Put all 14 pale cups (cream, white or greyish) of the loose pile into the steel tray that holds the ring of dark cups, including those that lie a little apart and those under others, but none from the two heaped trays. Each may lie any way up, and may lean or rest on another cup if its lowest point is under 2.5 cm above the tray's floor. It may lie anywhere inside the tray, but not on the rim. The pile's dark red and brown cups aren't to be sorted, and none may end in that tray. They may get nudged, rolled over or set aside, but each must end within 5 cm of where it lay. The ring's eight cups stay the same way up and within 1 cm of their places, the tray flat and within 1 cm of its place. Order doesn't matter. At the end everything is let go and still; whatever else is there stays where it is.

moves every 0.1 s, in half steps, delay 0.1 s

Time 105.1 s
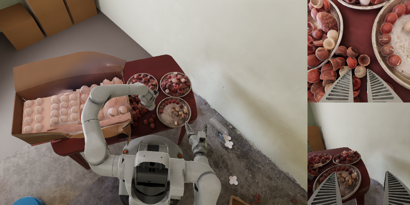C560 R574786375509535593600500490119e538746215 L498831426506596527578512439035e436697373

L502504502500500498495
L502500502500500498495
L500500502500500500494
L502498502502500500494
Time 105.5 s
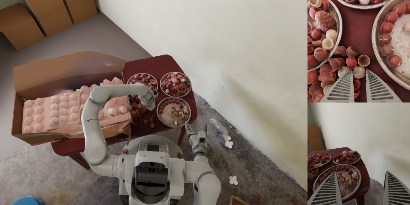C560 R574786375509535593600500490119e538746215 L499832427507596526578511438029e436698373

L502496500500500500494
L500494502500500500495
L500492500500500500495
L502490500502500500507
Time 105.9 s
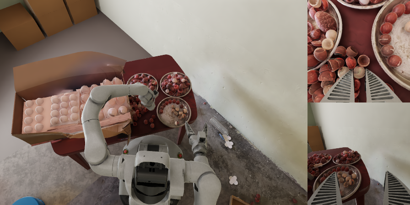C560 R574786375509535593600500490119e538746215 L499832426507596526578511438028e436698373

L504486498
L504482500
L510466497498500500500
L518454495496502500500
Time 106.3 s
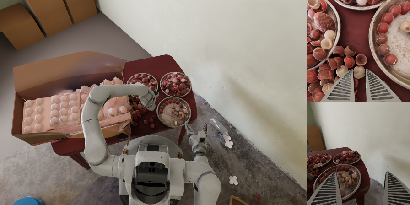C560 R574786375509535593600500490119e538746215 L500830425507596526577511438028e436696372

L537446489492506501500
L555444480488508499500
L568444473484512497500
L570446471484512499500
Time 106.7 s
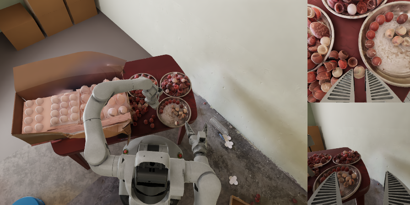C560 R574786375509535593600500490119e538746215 L509819421509598516574504433028e443691372

L545466483492506499500
L519484493
L506494498
L506494498
